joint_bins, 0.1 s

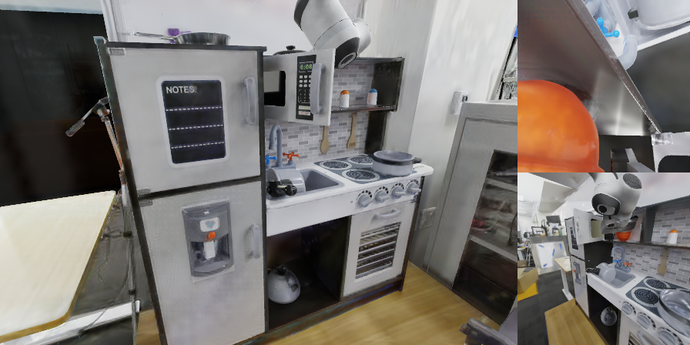R joints -26 32 14 -89 61 135 115, 764 -118 255, 60 56 -57, -74 65 -15, 12. Camera 120 332 290, 81 -49 -33, -52 -85 -3

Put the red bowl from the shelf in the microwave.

128 128 128 128 128 128 127 100
